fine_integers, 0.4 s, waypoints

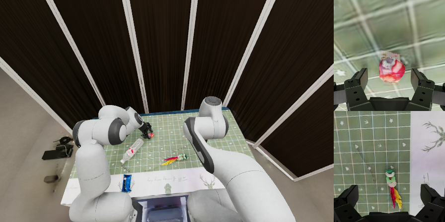R 338 -238 318, 3 1 -100, -100 -3 -3, 85. L 547 103 22, -12 -46 -88, 97 -24 -1, 60. Camera -80 -44 1064, 65 0 -76, -2 -100 -2
33771,-23765,31770,-22397,21664,-289,8492,54736,10296,2188,22002,17185,-5561,5974

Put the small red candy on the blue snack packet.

33771,-23765,31770,-22398,21664,-289,8491,54977,10176,1899,22009,17185,-5568,1557
